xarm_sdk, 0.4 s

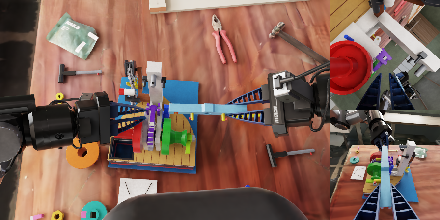R 328 -162 258, 13 86 -50, 99 -9 9, 18. L 353 32 202, 21 -91 -36, 69 -12 71, 15. Camera 134 -7 775, 37 -3 -93, -7 -100 0
right.set_servo_cartesian([327.8, -162.2, 257.7, 169.4, -59.7, 93.9])
right.set_gripper_position(152)
left.set_servo_cartesian([352.7, 32.1, 201.7, 116.8, 37.3, 29.9])
left.set_gripper_position(128)

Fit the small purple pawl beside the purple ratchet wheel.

right.set_servo_cartesian([308.9, -135.7, 254.9, 133.1, -50.5, 140.8])
right.set_gripper_position(23)
left.set_servo_cartesian([382.6, 101.6, 204.0, 121.9, 11.7, 33.4])
left.set_gripper_position(130)
